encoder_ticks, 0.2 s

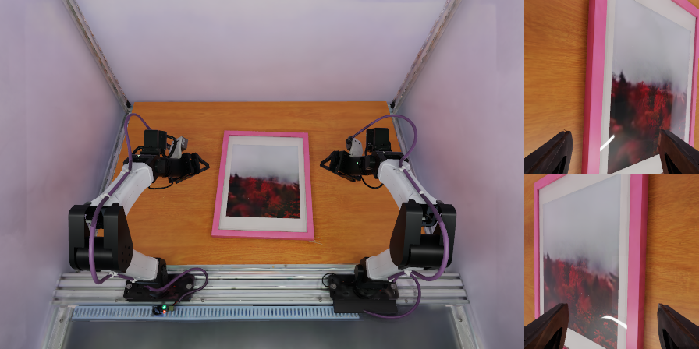R joints -3 86 57 -34 -35 15, 348 -224 143, 40 55 -73, -2 -79 -61, 59. L joints -2 84 54 -30 33 -20, 342 204 139, 40 -55 -73, 2 -79 61, 59. Camera -163 4 967, 51 -1 -86, 0 -100 1
2019,3023,2702,1659,1649,2219,59,2027,3007,2668,1706,2419,1820,59

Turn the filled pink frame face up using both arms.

2020,3021,2698,1662,1649,2219,60,2028,3007,2673,1710,2418,1819,60
